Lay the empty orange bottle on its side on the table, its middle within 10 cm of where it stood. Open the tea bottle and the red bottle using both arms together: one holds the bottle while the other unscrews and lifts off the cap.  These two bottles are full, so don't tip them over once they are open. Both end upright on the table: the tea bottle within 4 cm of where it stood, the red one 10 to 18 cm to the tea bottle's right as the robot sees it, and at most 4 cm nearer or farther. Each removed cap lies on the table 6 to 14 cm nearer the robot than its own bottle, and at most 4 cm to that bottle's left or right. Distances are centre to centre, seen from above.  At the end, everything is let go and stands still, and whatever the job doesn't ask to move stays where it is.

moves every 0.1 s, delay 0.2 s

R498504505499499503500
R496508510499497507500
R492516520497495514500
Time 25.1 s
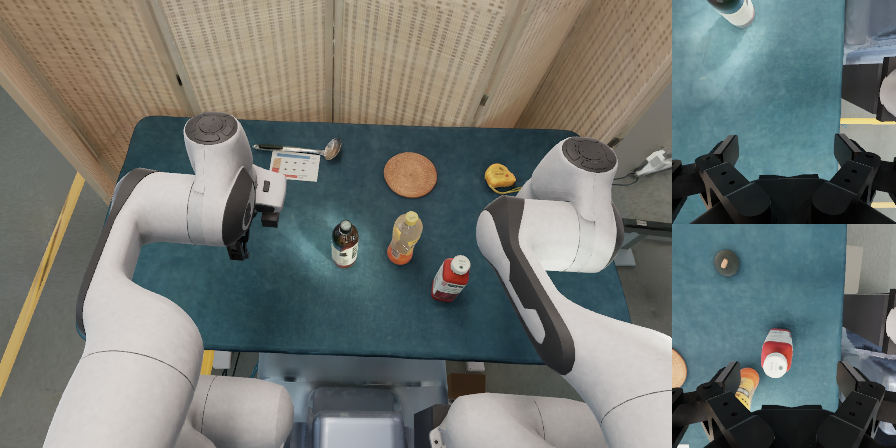C564 R586712337501600501492501400085e576627219 L459711345498600499492499400085e451627228

R488525529495493520500
R486531537494492523500
R487534542492491524500
R487535544492491524500
R487534545492491523500
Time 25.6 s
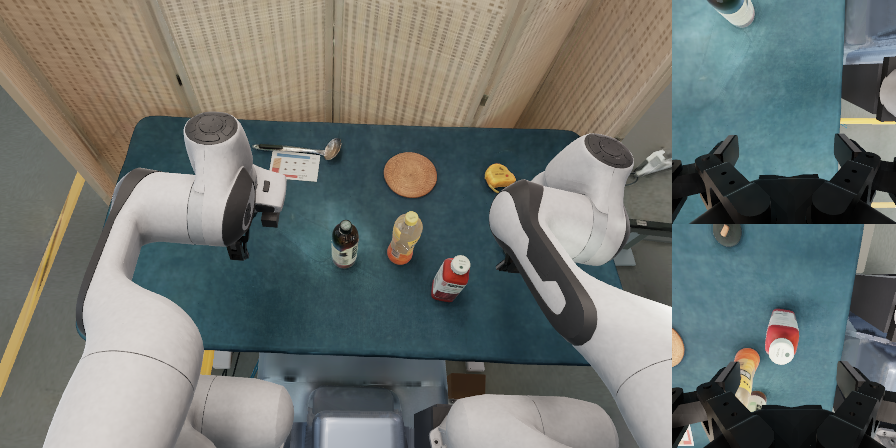C564 R583716342483599499498499400085e580624227 L459711345498600499492499400085e451627228

R488534544493491523500
R487534542493491523500
R487533538492490523500
R487533536492490523500
R486533535493490523500
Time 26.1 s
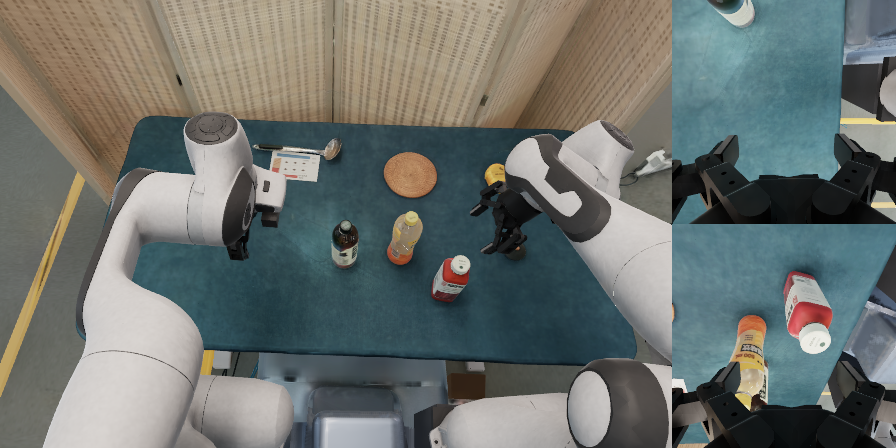C564 R578727355455589490510494401085e584619255 L459711345498600499492499400085e451627228

R485535534493490523500
R485537532494490523500
R485538530494490523500
R485540527494491524500
R485541525494491525500
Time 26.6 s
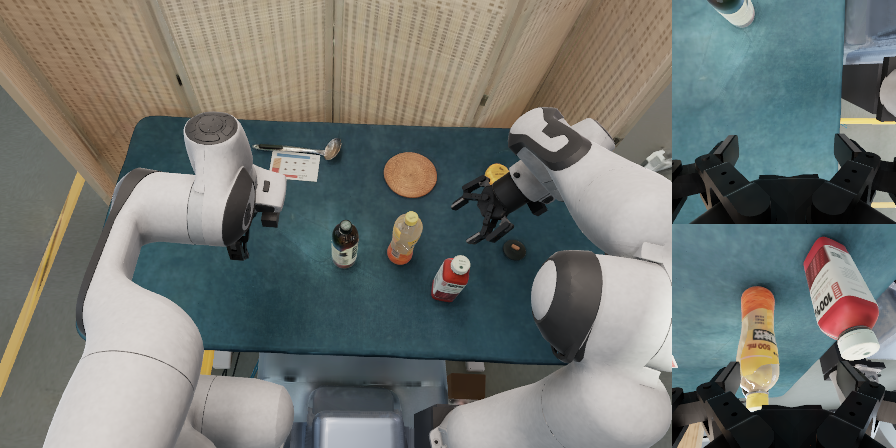C564 R572738364435572478524492403085e583625284 L459711345498600499492499400085e451627228

R483543523494491525500
R482542521495491524500
R486533517496493519500
R487528515497495517500
R489521513497496516500
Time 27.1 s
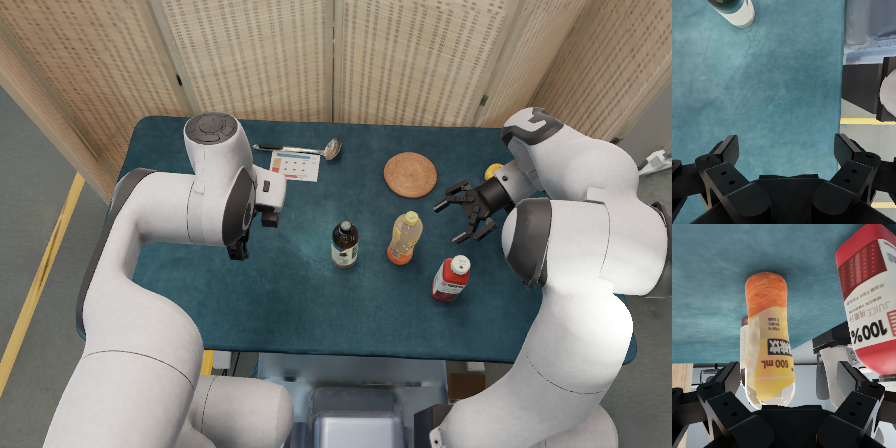C564 R567752370421551466536493407085e585639308 L459711345498600499492499400085e451627228

R490517512498496515500
R491515511498497513500
R492513511499498512500
R493512509499498511500
R494511508499498510500
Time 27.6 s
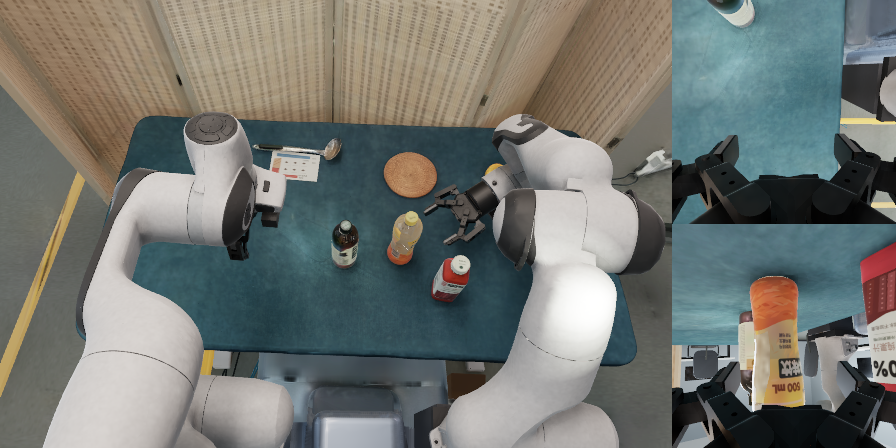C564 R563759373417538459542496410085e588651319 L459711345498600499492499400085e451627228

R494510508499499509500
R494510508499499509500
R494510508499499509500
R495507507499500508500
R497505506499500507500
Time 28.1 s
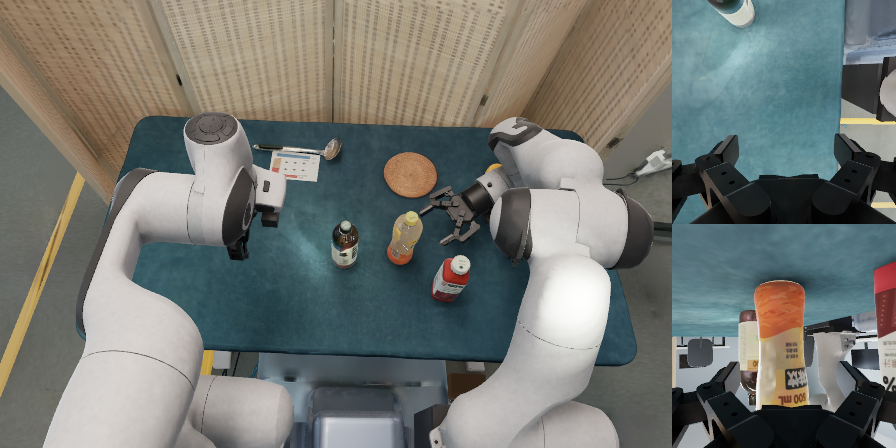C564 R561763374416532456545498411085e589657323 L459711345498600499492499400085e451627228

R498503505499500506500
R498501505500501505500
R498501505500501505500
R498501504500501505500
R499502503500501504500
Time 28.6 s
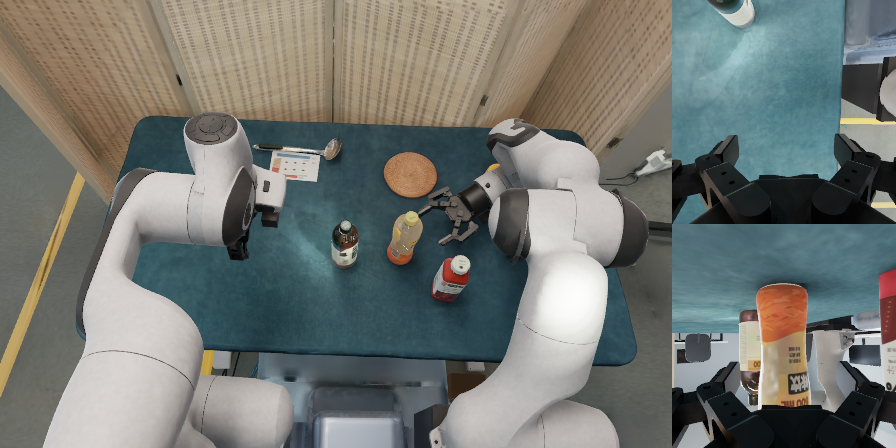C564 R561764374415529456546498411085e590660325 L459711345498600499492499400085e451627228

R499503502
R500502501
hold
hold
R499498500
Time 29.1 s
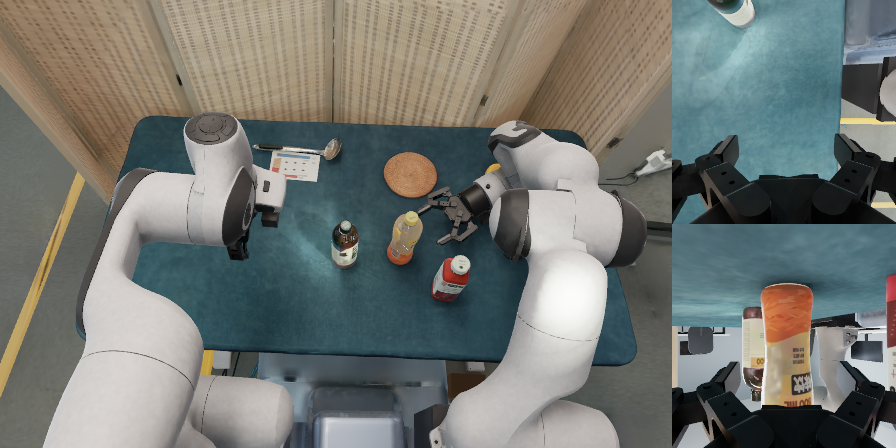C564 R560765375414526456545500411085e591662326 L459711345498600499492499400085e451627228

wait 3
R488502493
R476505487
R465509480
R457513475
R467511478
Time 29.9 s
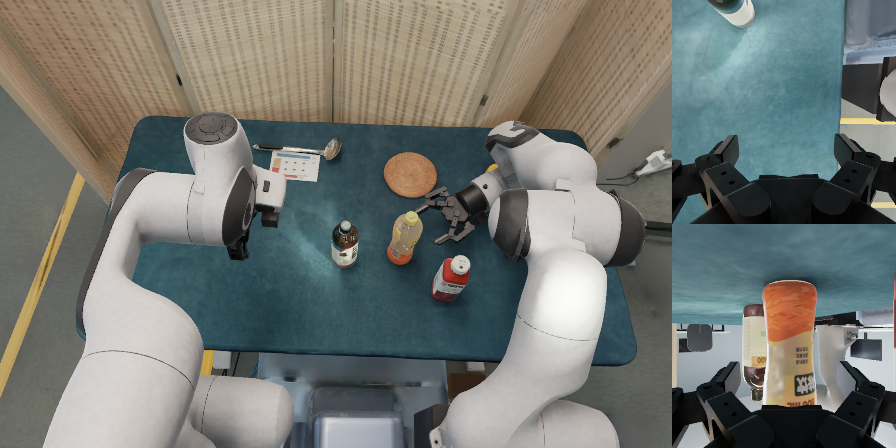C564 R557765375414524456546500411085e590662326 L459711345498600499492499400085e451627228

R473507480501501497500
R480504483502501497500
R488501487502502497500
R493500490502502497500
R497499492502502497500
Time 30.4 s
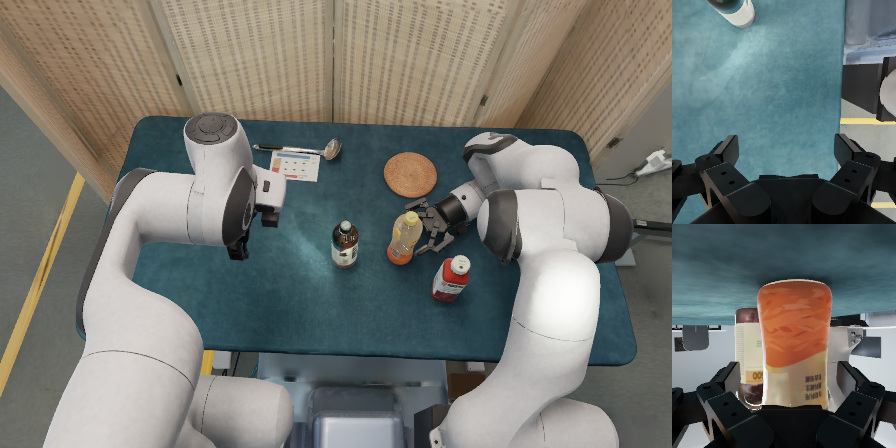C564 R546769369414523454547500412085e586661326 L459711345498600499492499400085e451627228

R498499494502501497500
R498500494502501497460
R498500494502501497460
R498500494502501497460
R498499495501501498460
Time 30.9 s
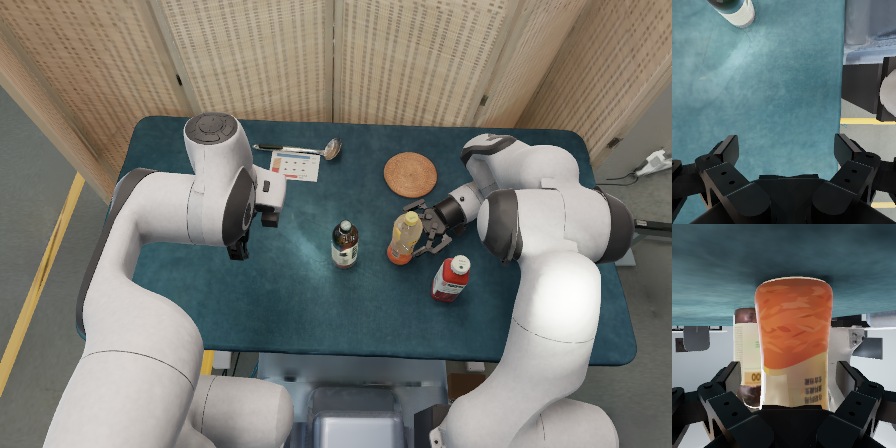C564 R545769369414524455546500411076e585660326 L459711345498600499492499400085e451627228

R499499497500500499460
R500499499500500500460
R501501501500500500460
R501502501
R501502501
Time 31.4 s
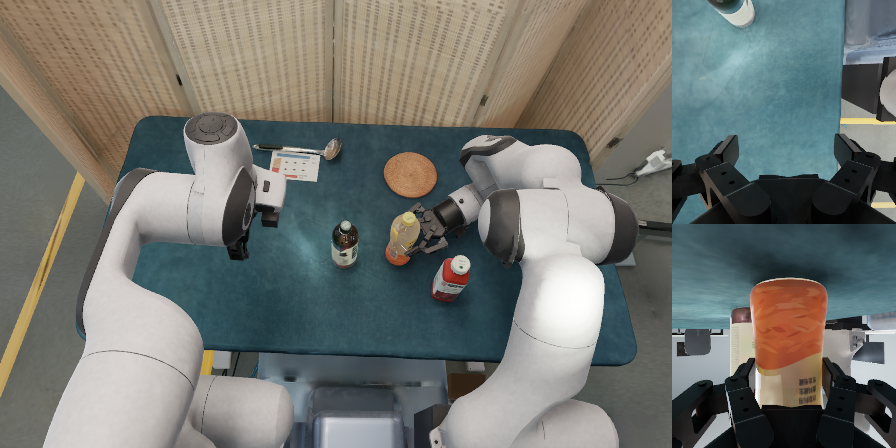C564 R544768367414526456546500411055e585657324 L459711345498600499492499400085e451627228

R501501501
R501501501
R502498502
R502495502501501499490
R504491506503502494490
R506487509505504489490
R507486511508506483490
R508485511508507479490
R507486511508508476490
R507488509508508475490
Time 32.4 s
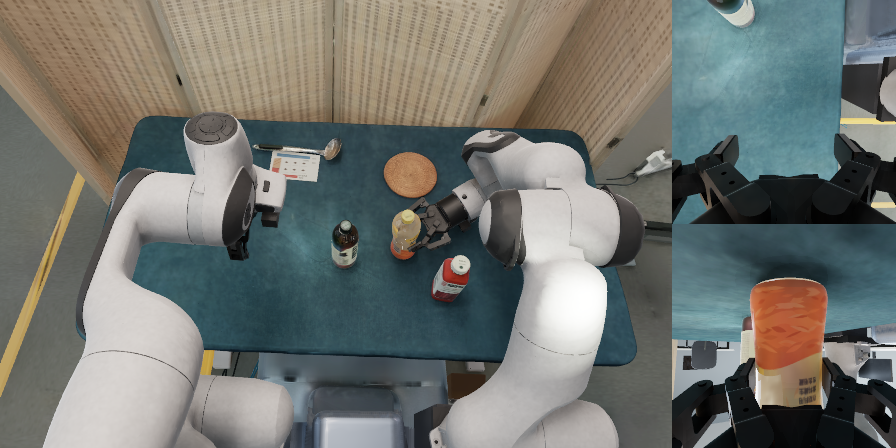C564 R547768371416538462542502409055e583652320 L459711345498600499492499400085e451627228

R508492507507508475490
R509495506506508475490
R511498504505508475490
R513500504505507474490
R513501504504506473490
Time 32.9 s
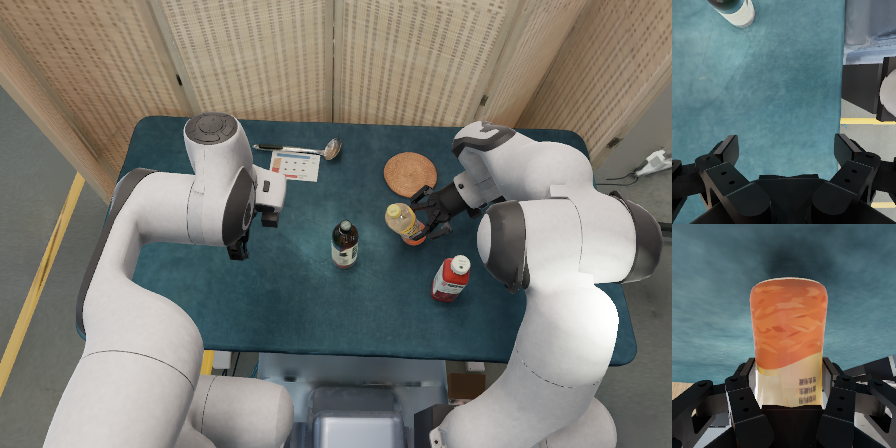C564 R549766378428566478531502405054e577639309 L459711345498600499492499400085e451627228

R512501504504506473490
R511501505504507473490
R511502505504507474490
R510504504503507474490
R510505505503507474490
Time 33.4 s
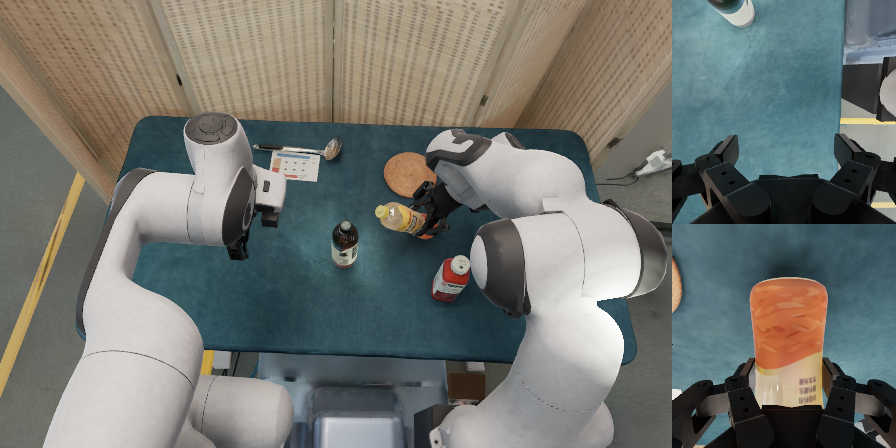C564 R553768382451587491521501402054e571633301 L459711345498600499492499400085e451627228

R510507505503507473490
R509507506503507473490
R507508506503507474490
R506510506503507475490
R506512507502507476490
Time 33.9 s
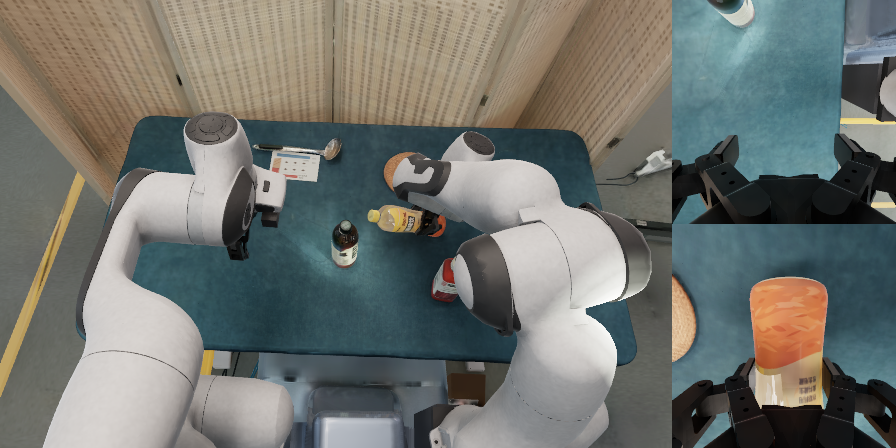C564 R556771384482598497511500401054e565632298 L459711345498600499492499400085e451627228

R507515508502506476490
R507517509501506477490
R507517511502505479490
R506516513502504481490
R506515515502503483490
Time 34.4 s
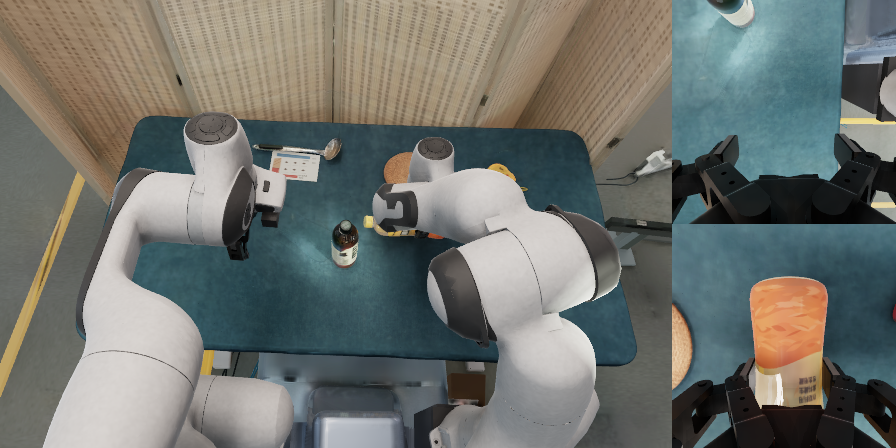C564 R557774382508600499502499400054e556633296 L459711345498600499492499400085e451627228

R506511516501502487490
R505511516501501490490
R505511515501500492490
R505510513500500493490
R505509513501500493490
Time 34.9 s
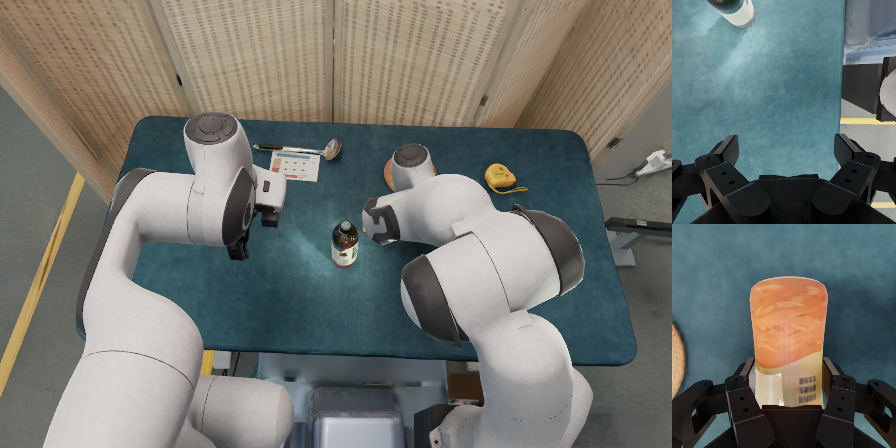C564 R558778382520598499498499400054e549637297 L459711345498600499492499400085e451627228

R504508513501500494490
R503507513501499494490
R502505513501499495490
R502505513501499495531
R502504513501499495531
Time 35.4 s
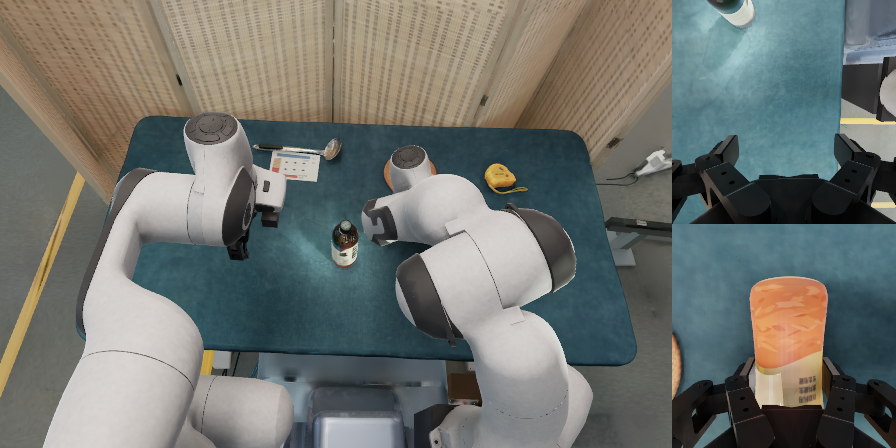C564 R559780383522598498498499400054e548638299 L459711345498600499492499400085e451627228

R502504512501499495531
R501504511501500496523
R501504507500500497510
R501503503
hold
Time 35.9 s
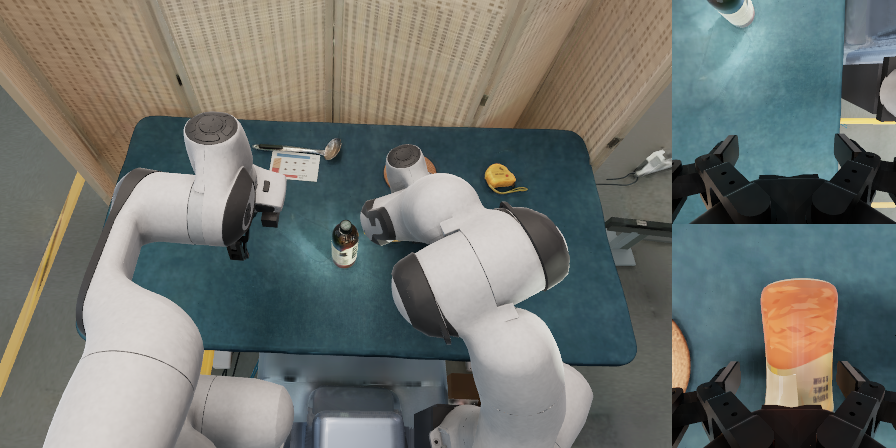C564 R559780385525597500498500400085e546640300 L459711345498600499492499400085e451627228

R500499498
R499498497
R499497497
R499497497
R499498498
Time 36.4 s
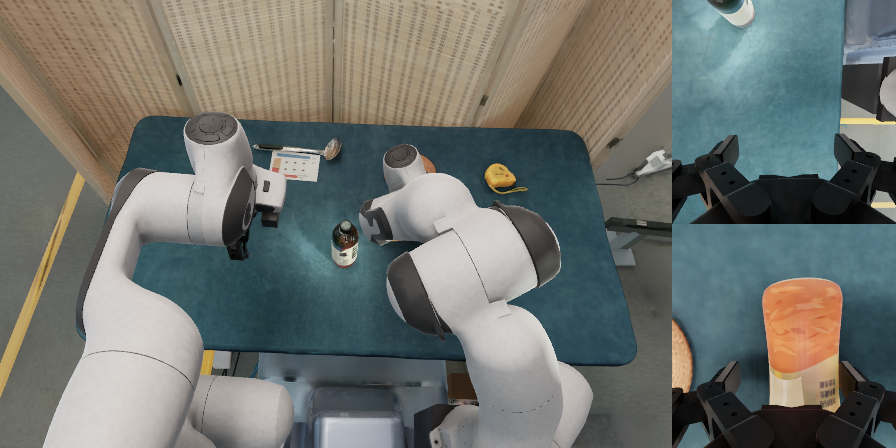C564 R559781386527596500499500400085e545641301 L459711345498600499492499400085e451627228

R499498498
R499497498
R499497498
R499497498
R499498498
R499498498
R500499498
hold
R501500498
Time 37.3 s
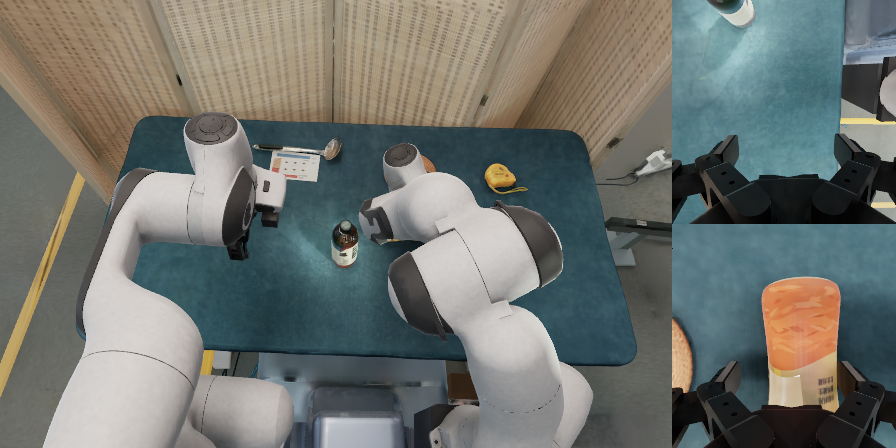C564 R559781386526597499498500400085e546641301 L459711345498600499492499400085e451627228

R501501498
R500501498
R500501498
hold
hold
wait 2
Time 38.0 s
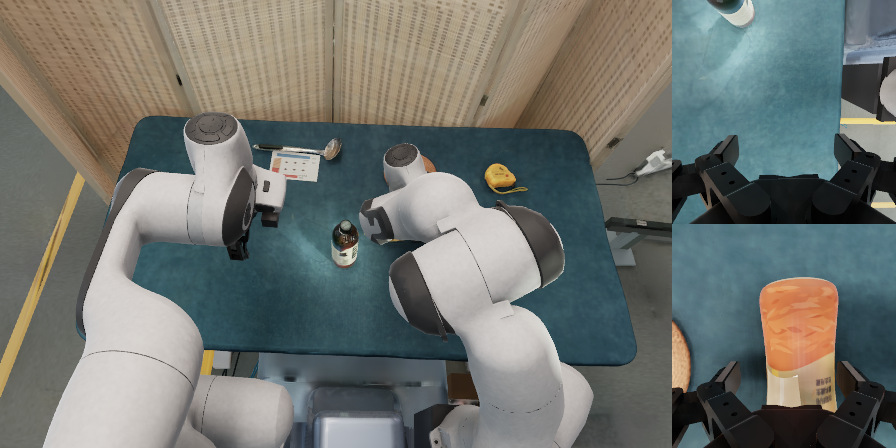C564 R559781386526597499498499400085e546640300 L459711345498600499492499400085e451627228

hold
R498487499 L504502502500503500500
R497475497 L509504503500506500500
R494464494500500505500 L518507507500513500500
R492458491499499509500 L526511511500518500500
R489464488498498516500 L532515513499521499500
R488473487496496521500 L534519515499522499500
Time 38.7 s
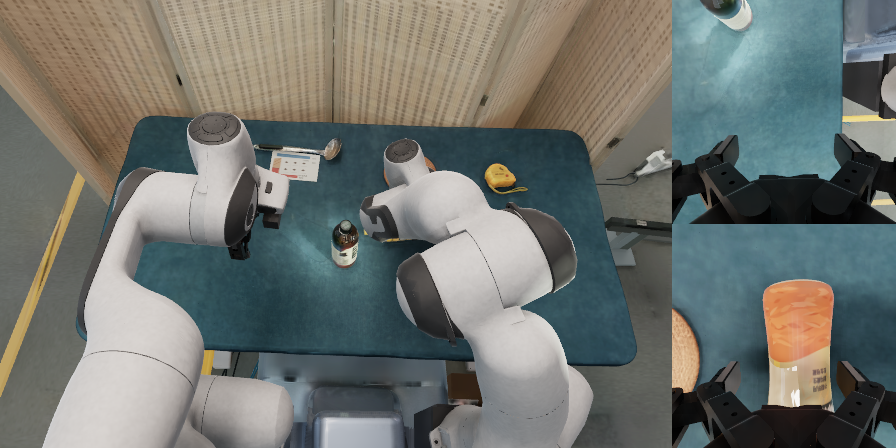C564 R557775386524597500498500400085e549637298 L461710346498600500485500401085e450627228

R483483485495495526500 L534520516498523499500
R480489486495495528500 L535520516498523499500
R476492487496495528500 L535519517498523499500
R474493488496495527500 L536517517498523499500
R473493488497495527500 L536516518498523499500
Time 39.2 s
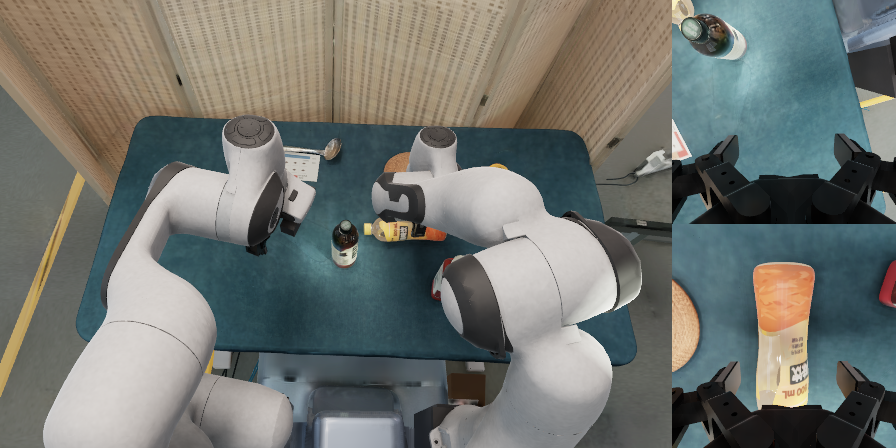C564 R552765382498600497503497400085e561630292 L472715349497600501459500409085e448624235

R473492489497495527500 L536516518498522499500
R473491490497495527500 L537516518498522499473
R474491491497496528500 L537516518498522498473
R473490493498496528500 L537517518498523498474
R473490495498496529500 L537517517497523498489
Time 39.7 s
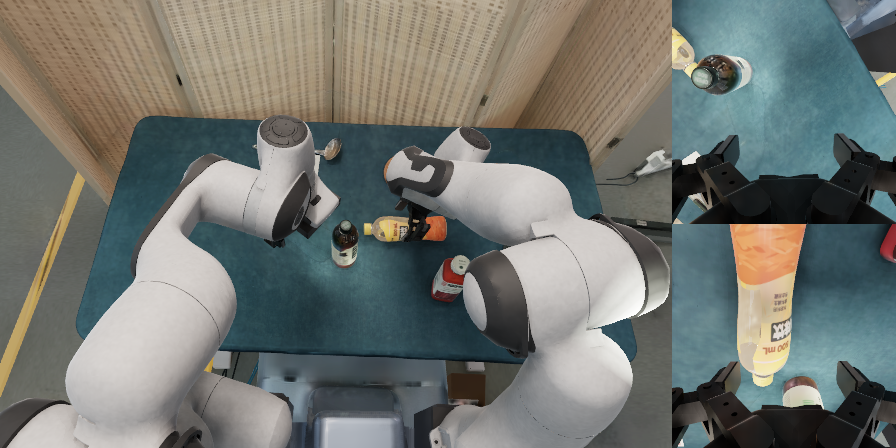C564 R544762376466594490511494401085e567628291 L483720354498600502435500424076e448621244

R472489497498496529500 L537517517497523498500
R472489499498496529500 L538517517497522498500
R471490502499496529500 L538517517498522498500
R472494505499497527500 L537517516498521498500
R478501509500498521500 L530514513498516499500
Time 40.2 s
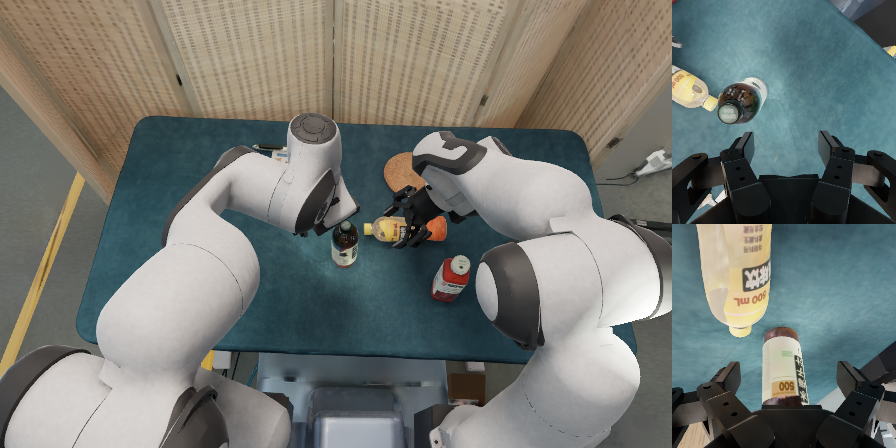C564 R535756370438576483519493402085e570628292 L494724359498600502416500446058e451619254

R481505511500499519500 L526513512498513499500
R481506512500499517500 L523511511498512498500
R482505512500499516500 L521510510498511498500
R484505513501500515500 L519509509498510498500
R486505514501500513500 L518509508499508498500
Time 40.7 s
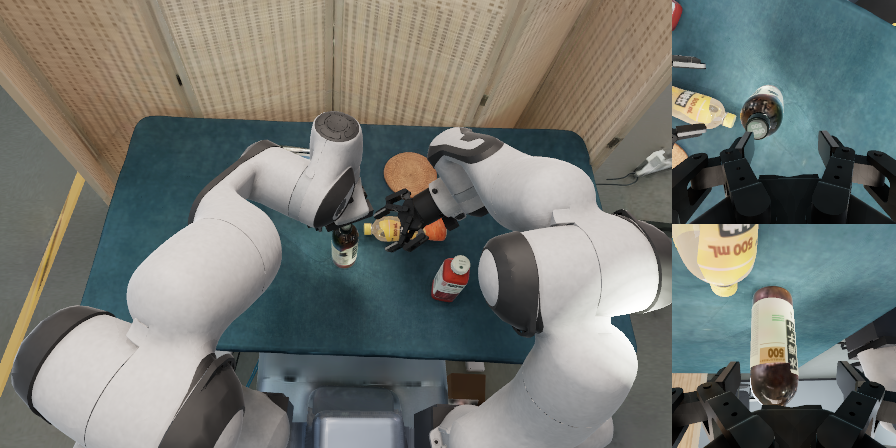C564 R529753366423559478524495403085e572630296 L502728362498600501407499464058e454619262

R487505514501500513500 L518509507499507498500
R487505514501501513500 L517509507499507498500
R487505514501501513500 L517509506498507498500
R489506515501501511500 L515508506498506498500
R491508516502501509500 L513507505498504498500
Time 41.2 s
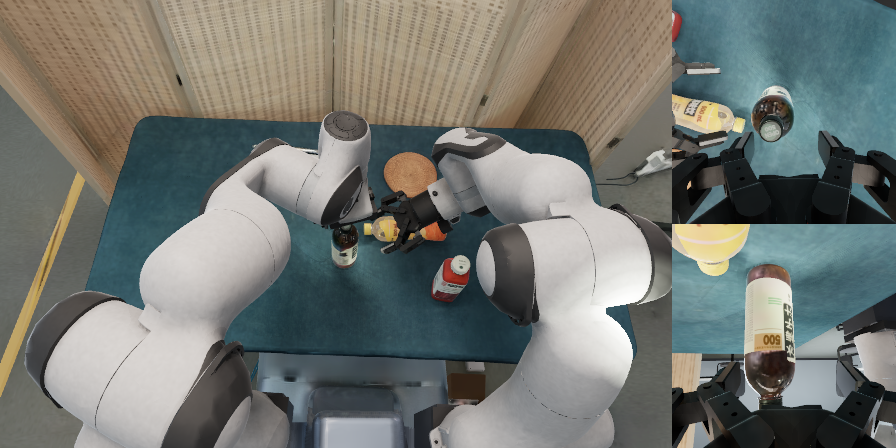C564 R525751365417549475527496404085e573632299 L506730364499600502404499473058e455619266

R492508517502502507500 L511506505499502498500
R493508518503502506500 L510505504
R493508517503502506500 L509505503
R494507517502502505500 L508504502
R496509514501502504500 L505503502
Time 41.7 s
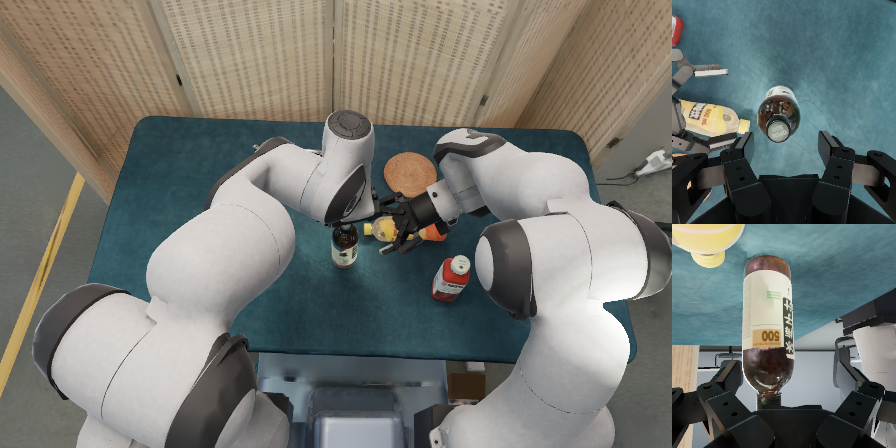C564 R524751365415545474528497404085e573633301 L508730365500600501403500476058e456619268

R498509509 L503502502
R499507504
R499503501
hold
R500496499 L499499499
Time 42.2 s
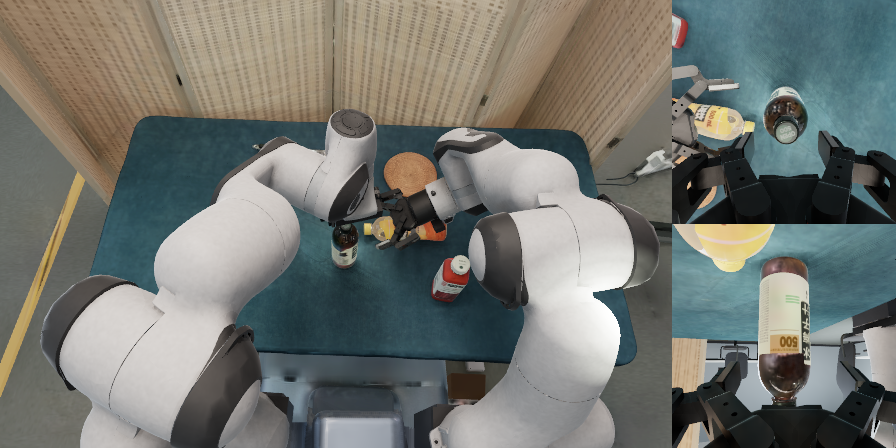C564 R523754369412542476526500403085e572636305 L509732365500600500403501477058e457619270

R500496499 L499499499
R500496498 L499499499
R500496498 L499499499
R500496498 L499499499
R500496498 L499499499
R500497498 L499499499
R500498497 L499499499
R500499497 L499499499
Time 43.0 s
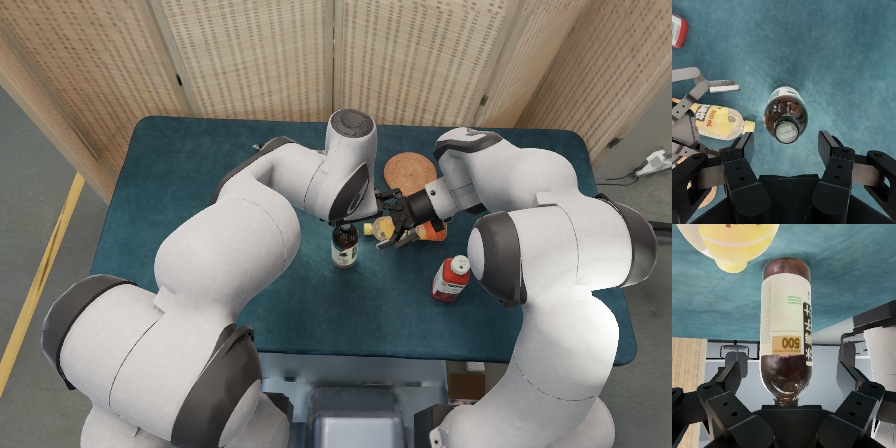C564 R523753369412542476526500404085e572636306 L509732365501600500403501477058e457619270

R500500496 L499499499
R501500496 L499499499
R501501497 L499499499
L499499499
L499499499
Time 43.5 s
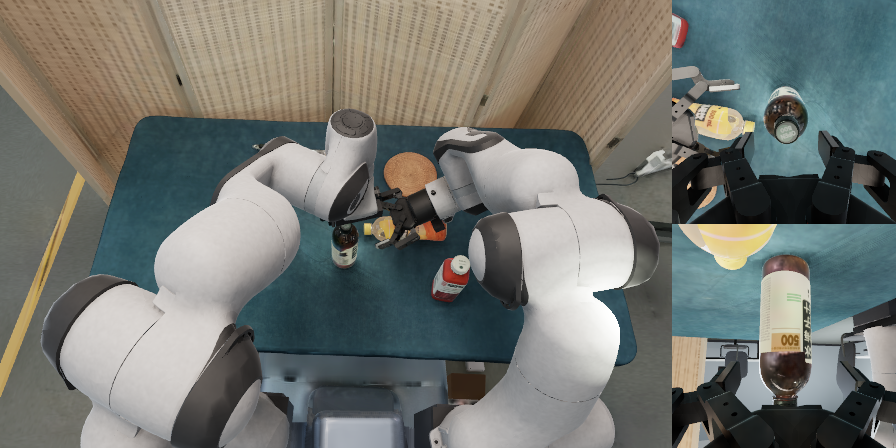C564 R523753369412542476526500403085e572636305 L509732365501600500403501477058e457619270

L499499499
L499499499
L499499499
R489507500 L499507501
R478512498 L498516503
R465519495 L498525503
R457524492 L498532503
R461525492 L499533504
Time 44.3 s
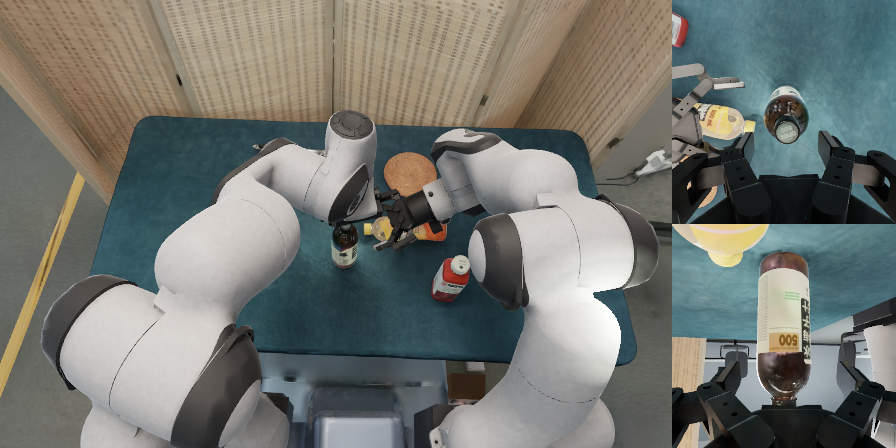C564 R520753368412542476526500403085e572636305 L509732365501600501403501477058e458619270

R468524494 L499530505
R482520499 L500522506
R492516504 L500516506
R497512506 L500511506
R499511507 L500508506
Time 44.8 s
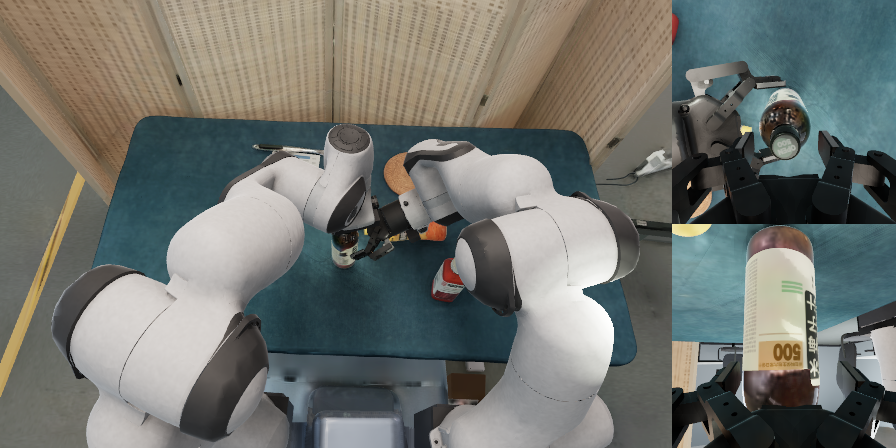C564 R508758364413542475527499404085e568637305 L509740365501600501403501477058e459619273

R498510507502501501460 L500508506499500501460
R498510506502501501460 L500508506499500501460
R499510505502500501460 L500508506499500501460
R499509503501499500460 L500506506499500501460
R499508502501498500460 L500504505499501501472
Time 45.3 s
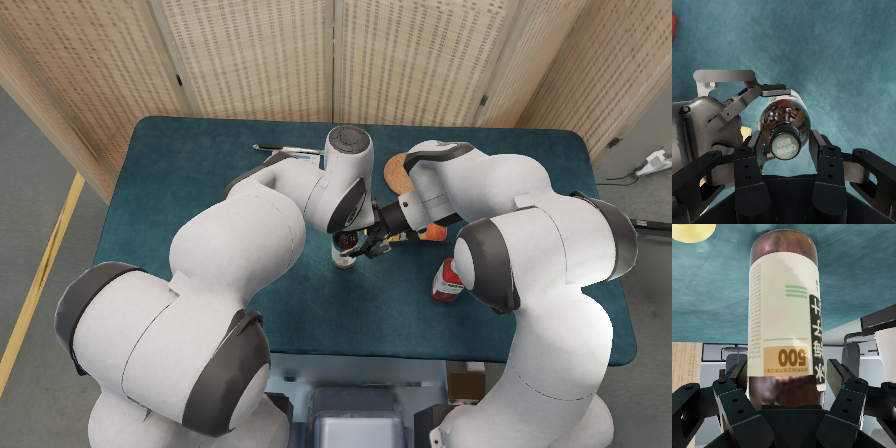C564 R508758365412542477525499403065e567637305 L509741365501600501403501477035e459619274

R499508502501498500460 L500504504499501501472
R499508502501498500460 L500504504499501501472
R499508502 L500504504
R499508502 L500504504
R499508501 L500504504
R499508501 L500504504
R499508501 L500500504499492501490
R499508501 L500497504499484501490
R499508501 L500497504499468501490
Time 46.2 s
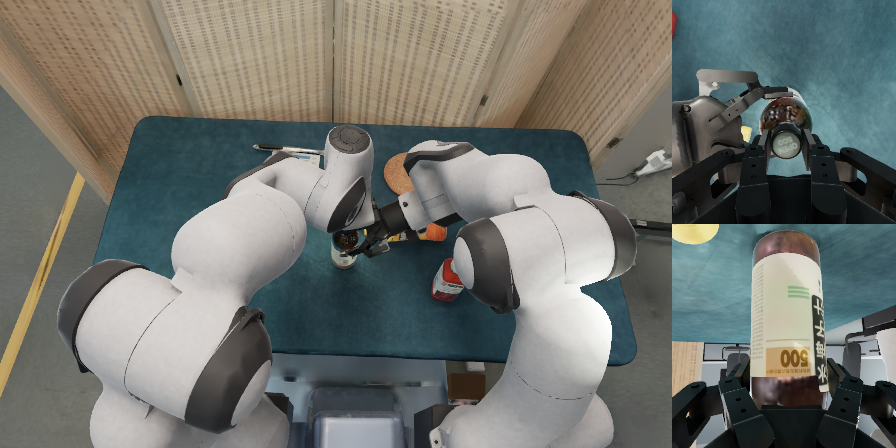C564 R508759365412542477524499403062e567637306 L509741365501600501403501476028e460620274

R499508501 L500496503499455501490
R500508501 L500496503499448501490
R500508501 L500496503499445501490
R500508501 L500496503499445501490
R500508501 L500495503499444501490
